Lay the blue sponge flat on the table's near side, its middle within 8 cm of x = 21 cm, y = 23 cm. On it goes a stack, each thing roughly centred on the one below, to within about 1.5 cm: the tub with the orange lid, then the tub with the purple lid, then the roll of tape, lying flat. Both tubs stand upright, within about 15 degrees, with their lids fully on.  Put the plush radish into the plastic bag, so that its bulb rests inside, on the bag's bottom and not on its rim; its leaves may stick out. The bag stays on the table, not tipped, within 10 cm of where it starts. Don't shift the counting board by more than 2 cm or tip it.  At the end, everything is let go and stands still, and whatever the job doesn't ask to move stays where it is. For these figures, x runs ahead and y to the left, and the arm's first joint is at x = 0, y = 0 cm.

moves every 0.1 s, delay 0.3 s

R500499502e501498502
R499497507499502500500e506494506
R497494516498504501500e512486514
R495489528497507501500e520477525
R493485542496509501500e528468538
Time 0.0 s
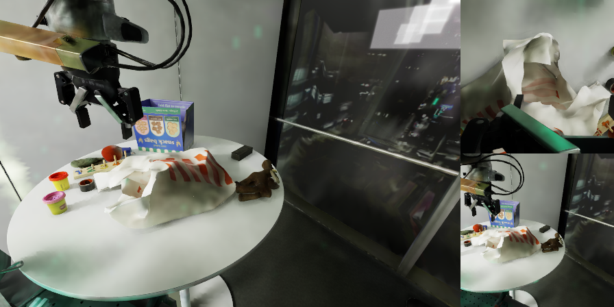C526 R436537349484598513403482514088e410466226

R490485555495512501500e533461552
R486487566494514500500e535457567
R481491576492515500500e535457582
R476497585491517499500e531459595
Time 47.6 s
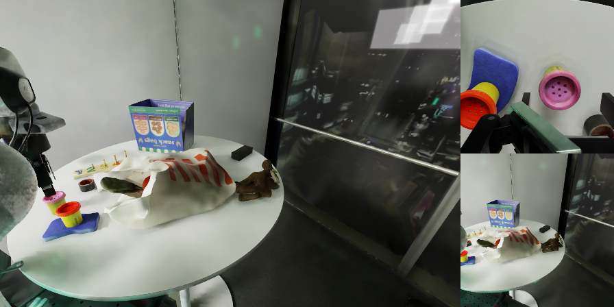C526 R373587366500600500429500570075e420447289

R502531500
R501531501
R501522501
R500512501
R500504502502498501500
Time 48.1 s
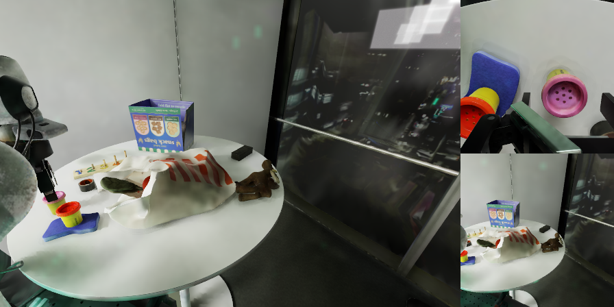C526 R374593366501600498430502572075e417447293

R499500503502498502500
R499499503502498502500
R499499503502498502500
R500499501502498501500
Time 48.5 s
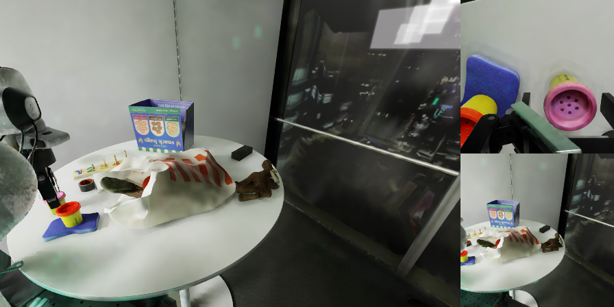C526 R374597365502600498430503572075e414448296

hold
R502500498
R502501498
R502500498
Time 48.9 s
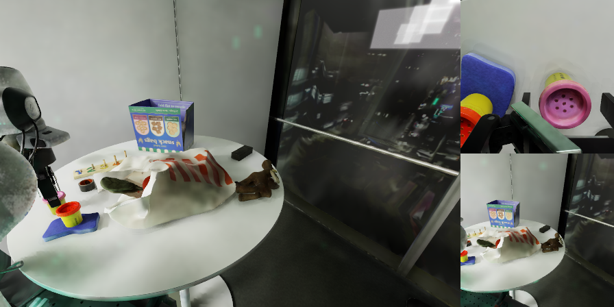C526 R373596366501600500430501571075e414448296

R502500498
R502499499
R501499500
R501498500
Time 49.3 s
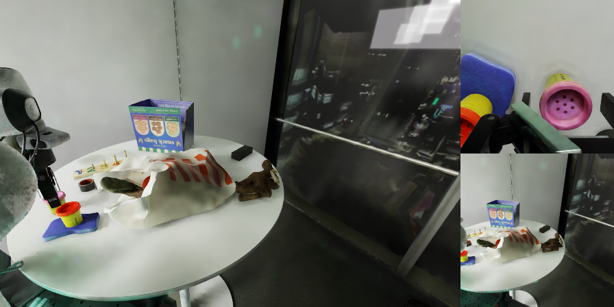C526 R373597366500600500429500571075e414448296

R501498500
R501498500
R501498500
hold
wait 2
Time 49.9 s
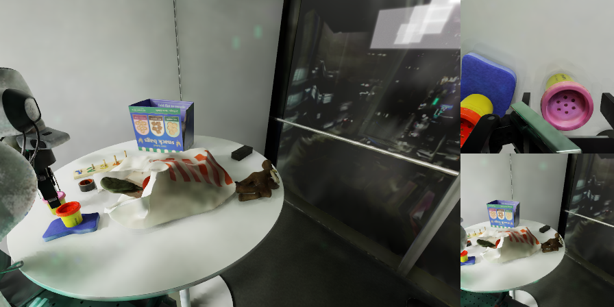C526 R373597366500600500429500570075e414448296

hold
R500500500499500500460
R500500500499500500460
R500500500499500500460
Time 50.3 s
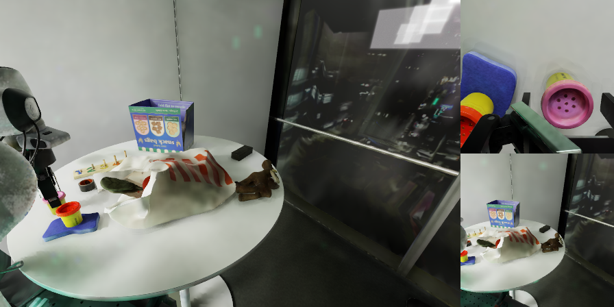C526 R374596366500600500429500570075e414448295

R500500500499500500460
R500500500499500500460
R500500499499500500460
R500491499499500500460
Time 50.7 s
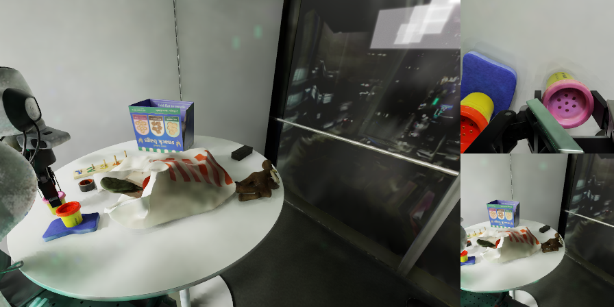C526 R374596366500600500429500570052e414448295

R500482499499500500460
R501460499
R502441500
R511428495
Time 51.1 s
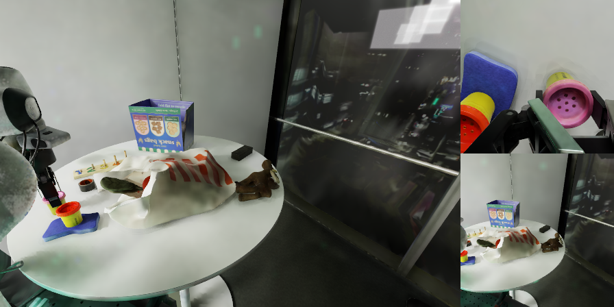C526 R374596365501600499429501570051e416448293

R521423488
R539441476
R552460467503502500490
R555488462503502500490
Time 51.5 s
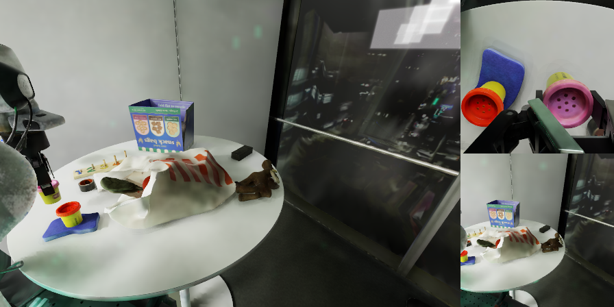C526 R375580364500600497428502569051e426447283

R552508461503502500490
R537517471
R524519482
R511512495503500501490
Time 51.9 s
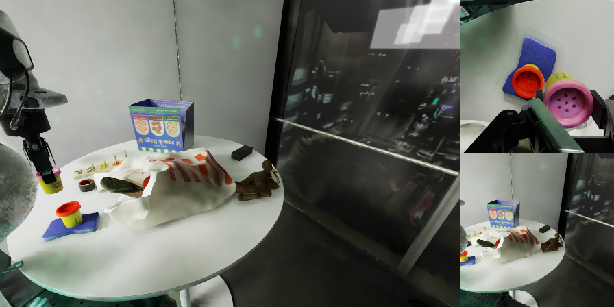C526 R389571355501600498429502570051e439449267

R505506504503499501490
R504502508503499501490
R503500509503500501490
R503500509503500500490
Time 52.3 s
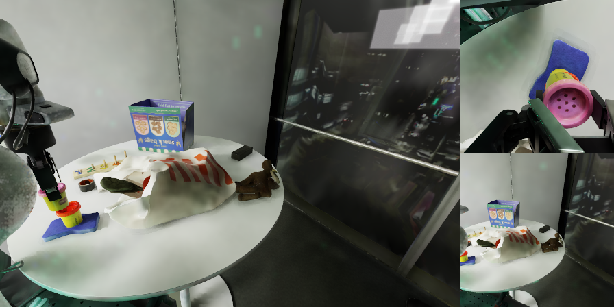C526 R394576348501600497429503571051e444451261

R503500509503500500490
R503500508
R503500505
R502501503
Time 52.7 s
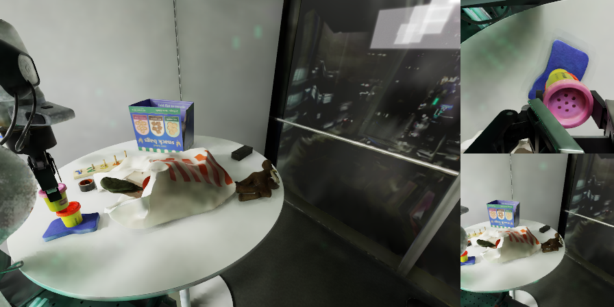C526 R394576349500600498429502570051e444451261

hold
hold
hold
hold
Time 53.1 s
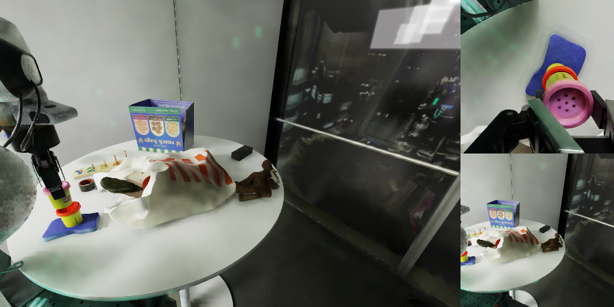C526 R395576351500600500429500571051e443451260

hold
hold
hold
R500501502
R501503503
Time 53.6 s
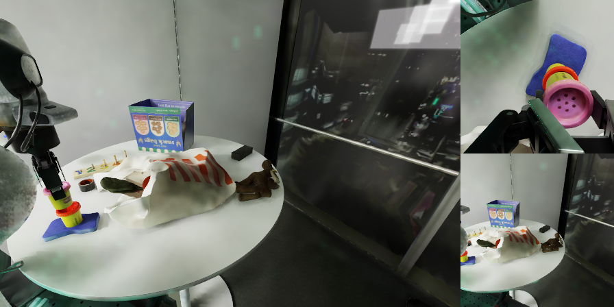C526 R395576351500600499429501570051e443451261

R501504503
R502506503
R501506503
R501507502
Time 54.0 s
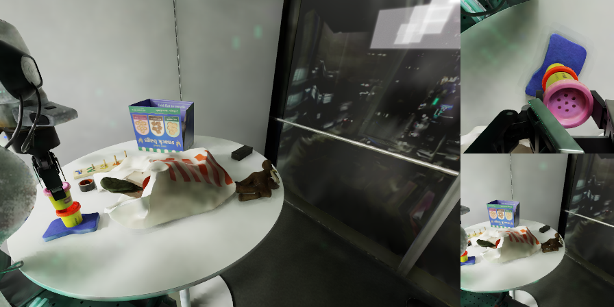C526 R395577351500600500429501570051e442450261

R501507501
R501507501
R501507500
R501507500
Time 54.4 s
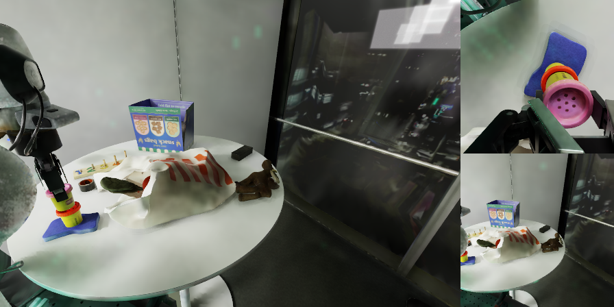C526 R395578352501600500429501571051e441450263

R501506499
R502505499
R502505498
R502505498
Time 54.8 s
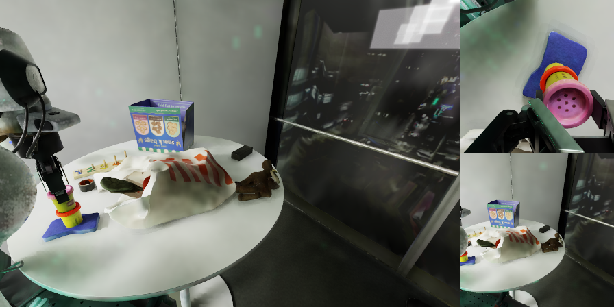C526 R395580352501600500429501570051e440449265

R502503499
R501501499
hold
R501500499500500501524
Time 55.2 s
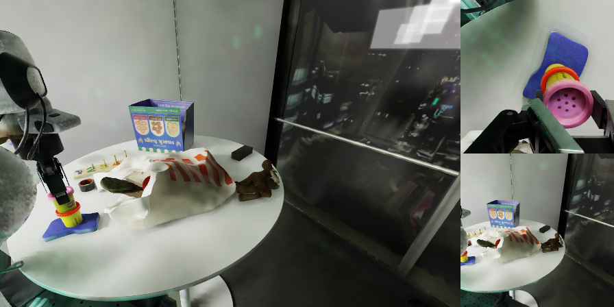C526 R395581352501600500429501570051e439449265

R500499500500500501524
R500499499500500501524
R499499499500500501517
R499499499500500500508
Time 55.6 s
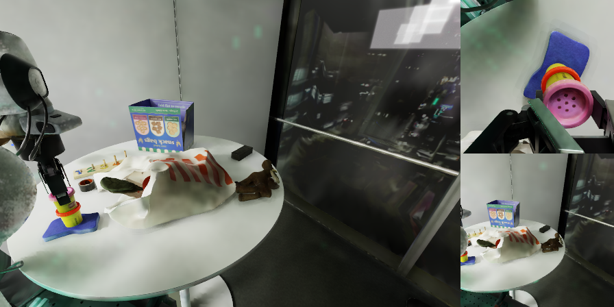C526 R396581352501600499429501570058e439449266

R498499499
R498499499
R498499499
R498499499
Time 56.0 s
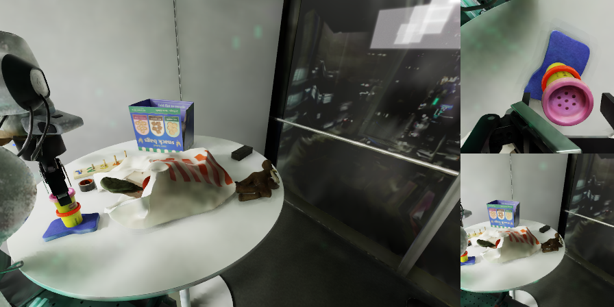C526 R396581352500600499429501570075e440449265

R498499499
R499499499
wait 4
R500488499
R500476499
R493464515500502500500
R485456532
R476469552500507500492
R468486564498510500492
R465509570496514499495
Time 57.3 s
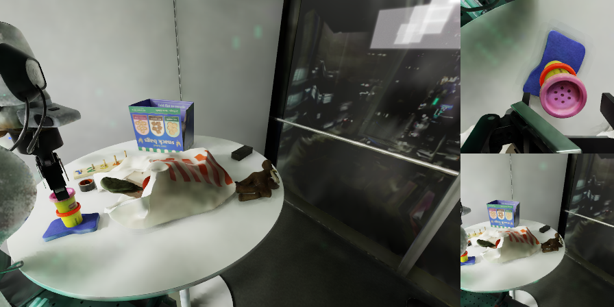C526 R395576353500600501429499570075e441450263

R464526575495515497500
R464541579496516497500
R464551579496515497500
R470558568497512497500
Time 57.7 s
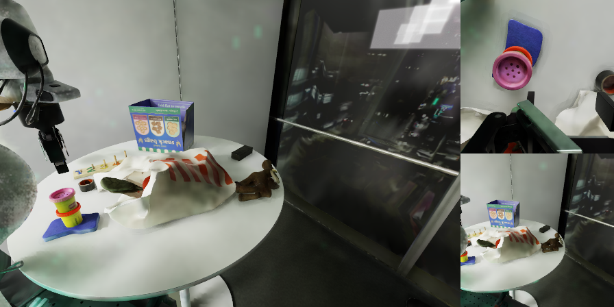C526 R387568370497600503436496577067e434448275

R476563556497510498500
R484555539498507498500
R490545525499504499500
R493528516
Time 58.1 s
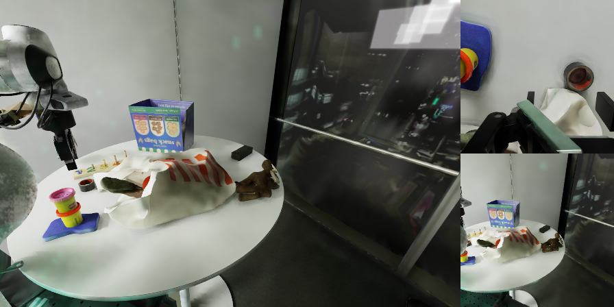C526 R378580388499600501445498584067e417448295

R494516511
R494508508
R494506507
R494506506
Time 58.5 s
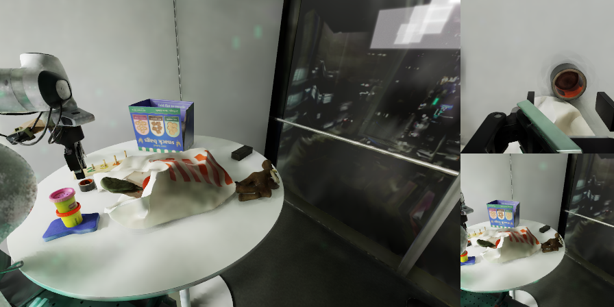C526 R377590392501600500448500585067e409452305

R494507505
R495507505
R497507504
R498505503
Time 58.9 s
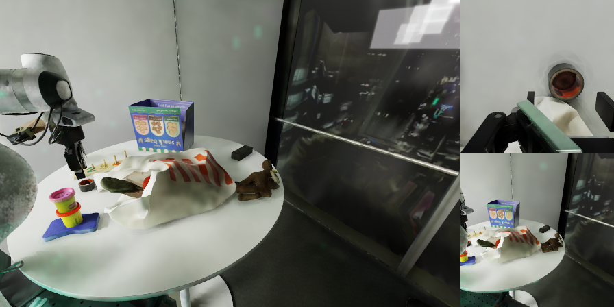C526 R377590393500600501449500586067e408452306

R499503502
hold
hold
R500498499
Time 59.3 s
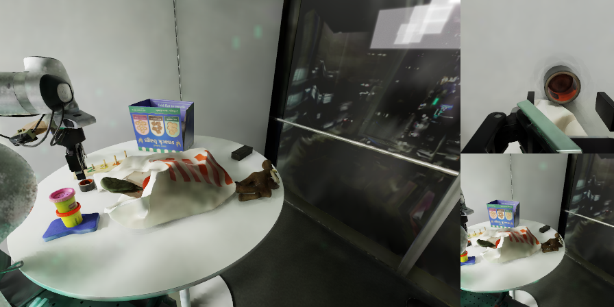C526 R376592394500600500449500586067e407453308

R500498498
R501498498
R501498498
R501498498
R501498498
R501498498
R501498498
R501498498
R501498498
R501499498
R501499498
R501500497
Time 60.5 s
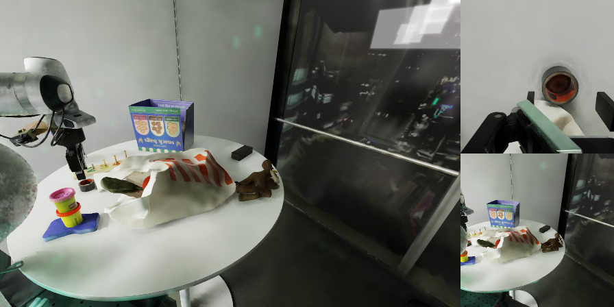C526 R375592395500600500448500586067e406453308

R502500498
R501500498
hold
hold
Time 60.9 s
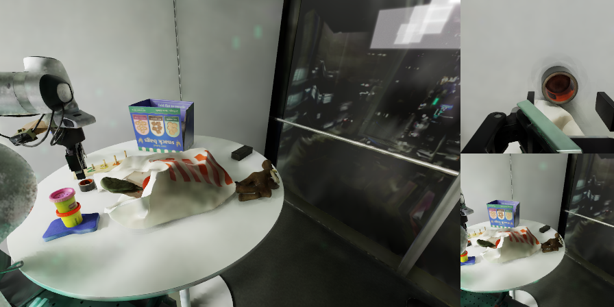C526 R375591395500600501448499586067e407453308

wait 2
R501511500
R501522501499501499500
R501532501
R500540504
R499537506
R499532507
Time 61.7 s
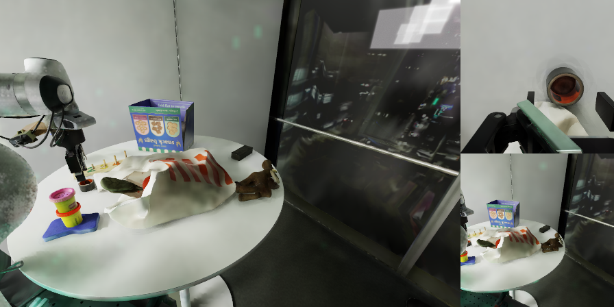C526 R376593393500600499449500586067e406453308

R498522508
R498514509
R497508509
R497506510
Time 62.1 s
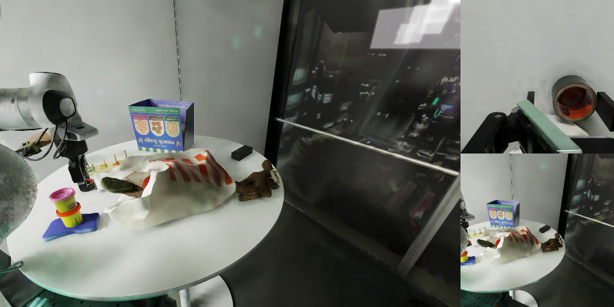C526 R376601392501600499449502586067e403456312

R497506509
R497506509
R498506508
R498506507
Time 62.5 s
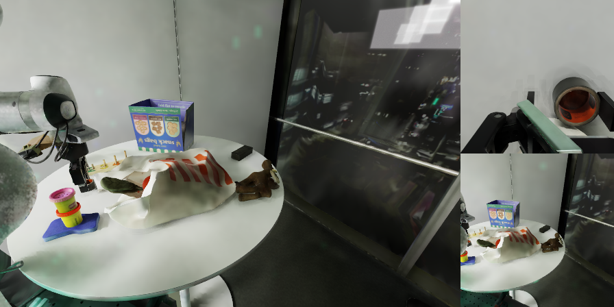C526 R376602392501600499449501586067e402456313

R499504505
R499502503
hold
hold
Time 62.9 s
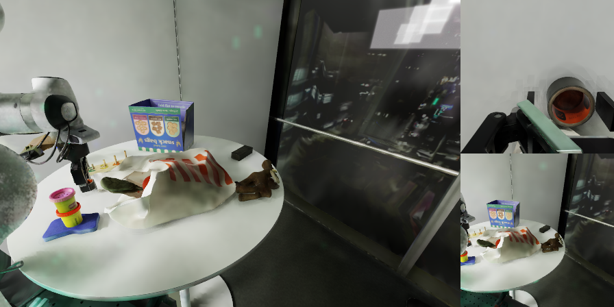C526 R376604394500600500449501586067e401457315

R500498498
R500498498
R501498498
R501498498
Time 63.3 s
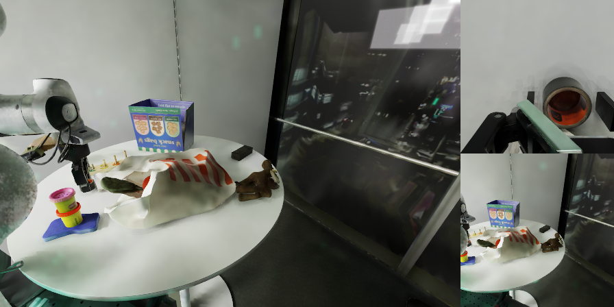C526 R376604395501600500449501586067e401458315

R501498498
R500498498
R500498498
R500498498
R500498498
R500498498
R500499498
R501499498
R501499497
R501500497
R501500498
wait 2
R500500500500500500460
R500499500500500500460
R500500500500500500460
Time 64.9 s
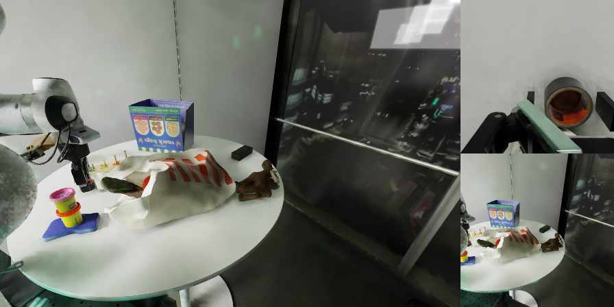C526 R376604394500600500449501586067e401457315

R500500500500500500460
R500500500500500500460
R500500500500500500460
R500489500500500500460
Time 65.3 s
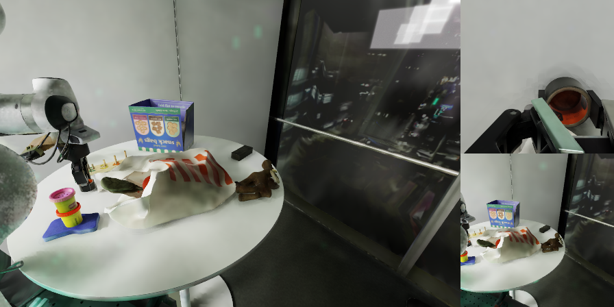C526 R376604394500600500449500586045e401457315

R500479500
R502453497
R504431494
R512419479500498499490
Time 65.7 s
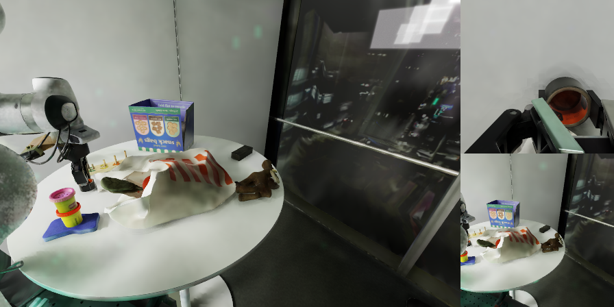C526 R376603394500600500449500586045e402457314

R519416465500496499490
R527429443500492499490
R533444428501490499490
R538461417501488499490
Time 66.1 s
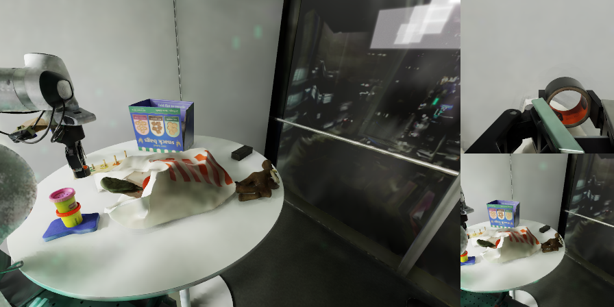C526 R376586393499600499446500584045e410451304

R540471412501487500490
R539485417501488500490
R536494425502490501490
R526505448503493501490
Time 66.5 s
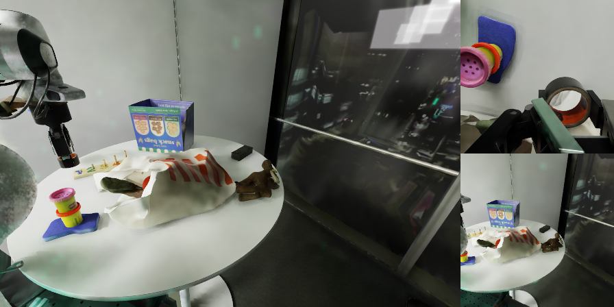C526 R384570375500600498437502578045e428447282

R517512469503496500490
R510510487502498499490
R505506499
R503502507
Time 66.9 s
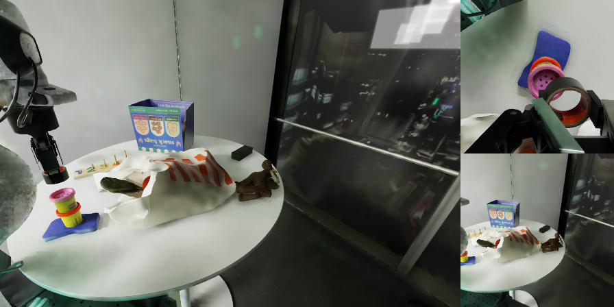C526 R394569352499600498430501572045e443451261

R503500510
R503500510
R503500510
R503500509
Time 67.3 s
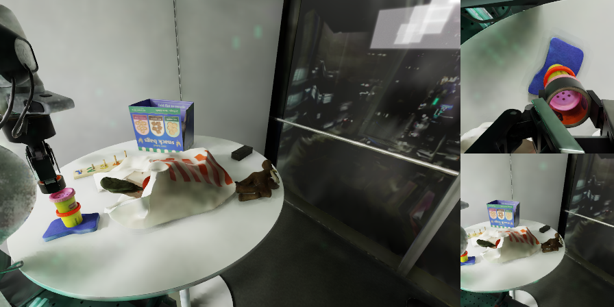C526 R395570350499600497430501571045e446452257

R502500506
R501501504
R501501503
R500500503
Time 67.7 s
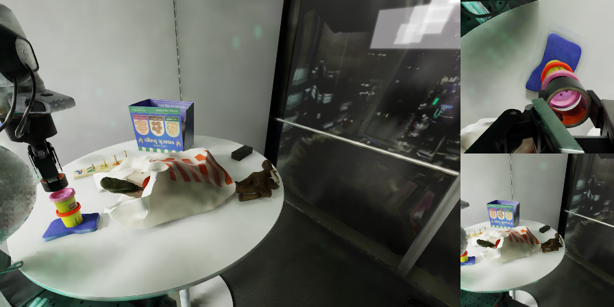C526 R395570351500600500429500571045e445452257

R500499502
R500499502
hold
hold
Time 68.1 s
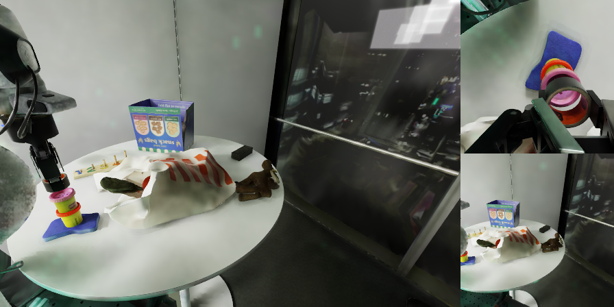C526 R396571352500600500429500571045e445452258

hold
hold
hold
R499504498
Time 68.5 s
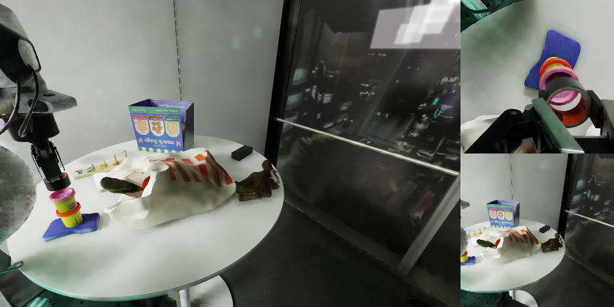C526 R396571352500600500429501571045e444451259

R499508498
R499512498
R498515498
R499515498
R499513497
R499509497
R499506497
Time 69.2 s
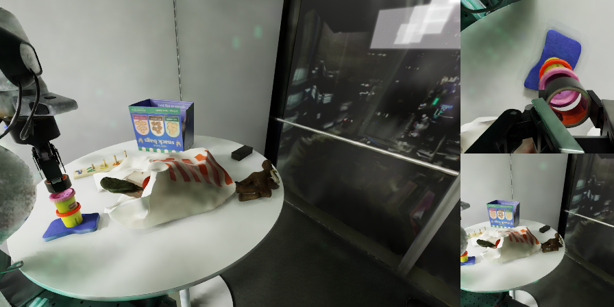C526 R395573353501600499429501571045e443451260

R499504497501500501521
R499503497501500501521
R500503497501500501521
R500502498501500501514
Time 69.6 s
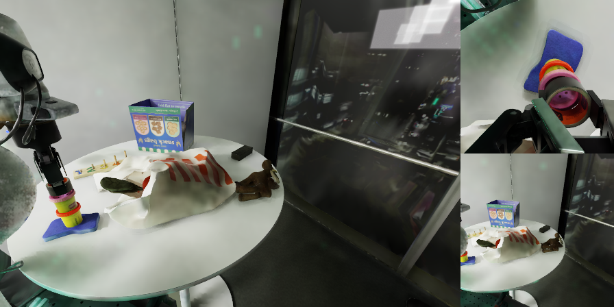C526 R395574353501600499429502571045e442450262

R500490498500500501505
R499477499
R499461499
R500448498
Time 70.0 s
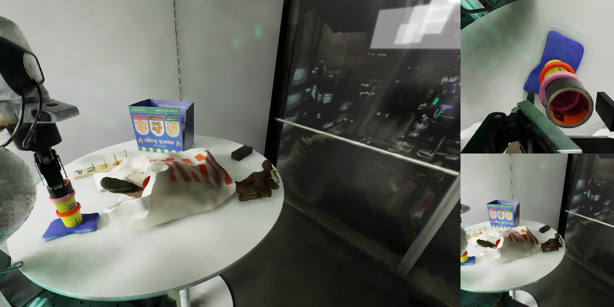C526 R395575352501600500429501571067e443451261

R499450497
R497457496
R495472494
R495483493
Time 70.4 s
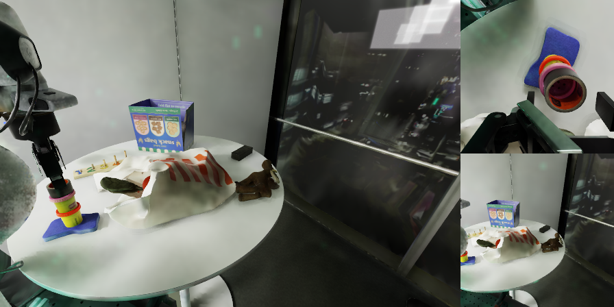C526 R396566354500600501430500571067e446453257

R494490493
R494493493497499500500
R494493494
R494493494
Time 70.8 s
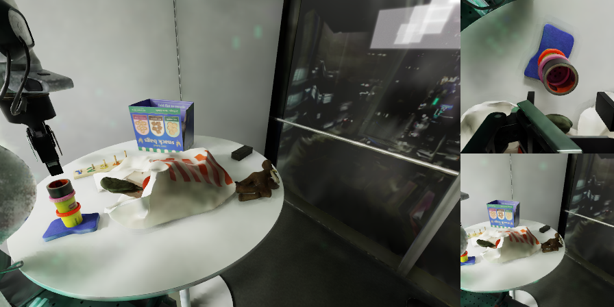C526 R397561354500600502430498571067e448455252

R495493495
R496494497
R498497499
hold
